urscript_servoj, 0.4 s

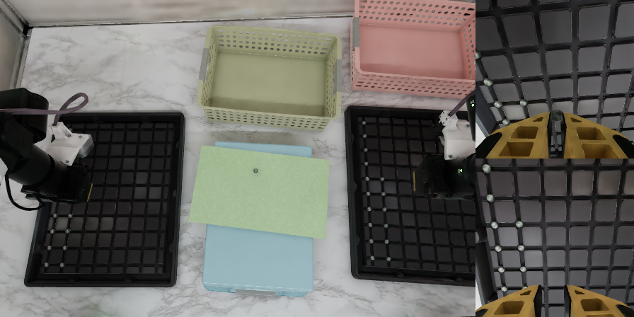R joints 1 85 65 -62 0 3, 282 -307 115, 13 0 -99, -7 -100 -1, 18. L joints 8 98 71 -66 0 14, 288 340 81, -6 -1 -100, -13 -99 2, 7. Camera 145 32 694, 32 0 -95, -3 -100 -1
servoj([0.0117, 1.4841, 1.1283, -1.0824, -0.0064, 0.0545]) # right
rq_move(206) # right
servoj([0.1380, 1.7190, 1.2437, -1.1512, -0.0074, 0.2455]) # left
rq_move(235) # left

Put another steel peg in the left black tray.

servoj([-0.0250, 1.4184, 1.1106, -1.1149, -0.0016, 0.0187]) # right
servoj([0.2275, 1.7096, 1.1492, -1.0057, -0.0147, 0.2801]) # left
rq_move(248) # left
